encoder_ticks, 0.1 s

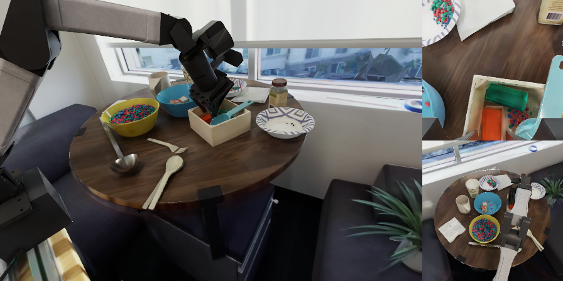R joints -24 135 119 -47 -20 -13, 500 -174 48, 52 13 -85, -7 -98 -19, 38. Camera 137 -587 335, 54 62 -58, 70 -70 -10
1771,3590,3405,1508,1826,1901,38

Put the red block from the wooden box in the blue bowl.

1772,3606,3397,1519,1824,1897,37
